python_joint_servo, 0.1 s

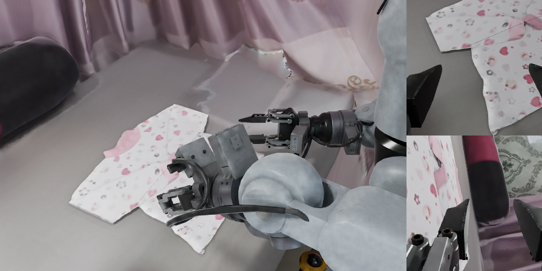R joints -76 55 -22 99 -59 -17 32, 352 0 91, 86 50 -2, 12 -17 98, 41. L joints 111 -57 -57 -133 -26 32 24, 340 282 158, 72 -33 -61, -41 -91 0, 81. Camera 22 733 719, 40 -67 -63, -86 -51 0
right.servo_j([-1.328, 0.961, -0.390, 1.725, -1.035, -0.294, 0.556])
right.gripper.move(0.041)
left.servo_j([1.938, -0.987, -0.994, -2.317, -0.458, 0.556, 0.414])
left.gripper.move(0.081)

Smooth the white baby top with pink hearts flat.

right.servo_j([-1.329, 0.968, -0.376, 1.734, -1.001, -0.285, 0.543])
right.gripper.move(0.042)
left.servo_j([1.848, -0.929, -0.902, -2.279, -0.442, 0.575, 0.408])
left.gripper.move(0.077)
